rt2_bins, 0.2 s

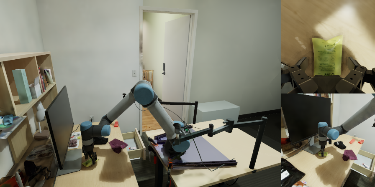R 641 -57 17, 0 0 -100, -57 82 0, 85. Camera 556 931 813, -27 -91 -30, -96 29 0

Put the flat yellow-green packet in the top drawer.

0 128 128 128 128 128 128 121
